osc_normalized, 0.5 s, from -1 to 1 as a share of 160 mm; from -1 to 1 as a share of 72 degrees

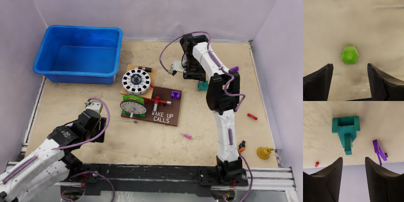R 453 -251 85, 4 -25 -97, 100 -6 6, 36. L 160 229 71, 57 -8 -82, -12 -99 1, 56. Camera -158 -1 963, 47 0 -88, 2 -100 2

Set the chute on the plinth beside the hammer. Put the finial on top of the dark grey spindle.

[-0.001, -0.002, -0.001, 0.004, 0.003, 0.001, 0.20, 0.003, -0.004, 0.000, -0.004, -0.001, 0.002, -0.25]
